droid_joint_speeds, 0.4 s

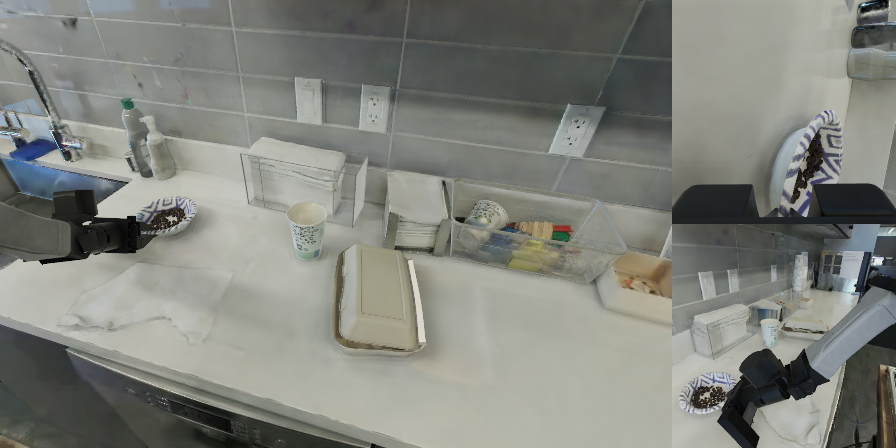R joints 31 126 76 16 11 -82, 524 228 32, 79 26 -55, 53 15 83, 8. Camera 53 -374 564, 75 24 -62, 32 -95 2

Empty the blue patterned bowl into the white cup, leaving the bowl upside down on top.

[-0.01, -0.01, -0.03, 0.06, -0.02, -0.02, 0.91]
